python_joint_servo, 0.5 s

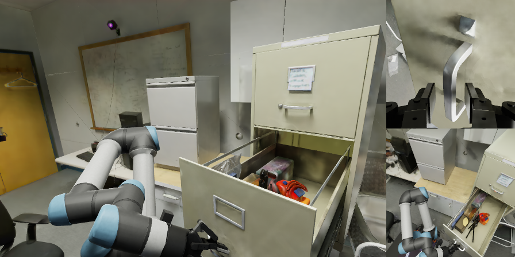R joints -319 -135 143 -98 -30 -200, 85 -386 224, 57 -65 -50, 56 -14 82, 29. Camera -253 -547 645, 82 52 -24, 53 -85 -5
arm.servo_j([-5.570, -2.351, 2.492, -1.703, -0.523, -3.487])
arm.gripper.move(0.029)

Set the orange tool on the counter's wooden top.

arm.servo_j([-5.730, -2.433, 2.361, -1.313, -0.531, -3.739])
arm.gripper.move(0.034)
